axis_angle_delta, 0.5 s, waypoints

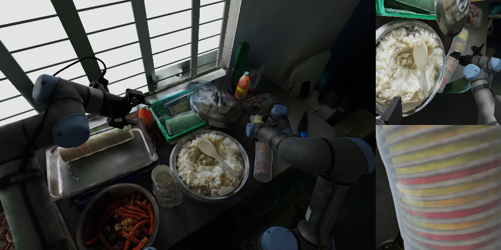R 434 -713 35, -1 2 -100, -64 -77 -1, 79. L 573 -47 578, 0 -71 -71, 0 -71 71, 87. Camera 71 68 1129, 53 -32 -78, -52 -85 0

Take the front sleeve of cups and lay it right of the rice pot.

right position: -0.1 0.0 0.7; gripper: 8.8
left position: 0.0 0.0 0.0; rotation: 0.66 0.58 0.48 0.1; gripper: 8.8
